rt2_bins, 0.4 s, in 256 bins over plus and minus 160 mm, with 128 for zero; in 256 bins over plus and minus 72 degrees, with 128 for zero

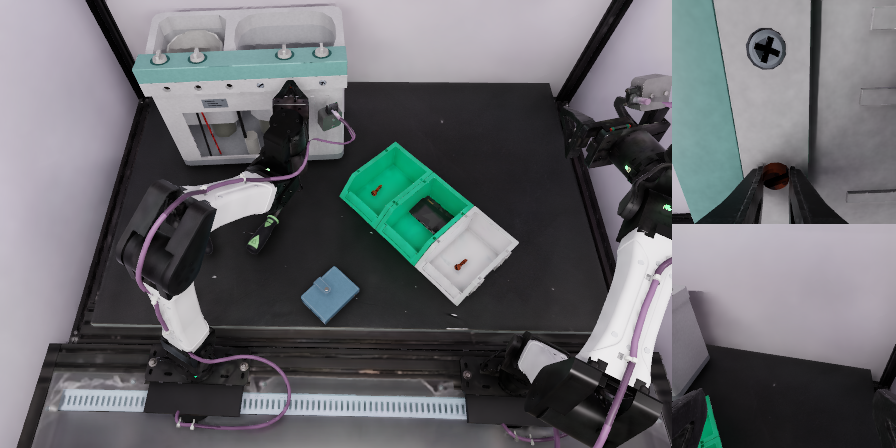R 335 -353 404, 95 26 -19, 26 -96 -1, 86. L 490 145 273, 99 11 0, -1 7 -100, 13. Camera -176 22 955, 47 3 -88, 4 -100 -1

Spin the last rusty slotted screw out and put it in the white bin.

0 128 128 128 128 128 128 1 127 128 128 58 122 130 255
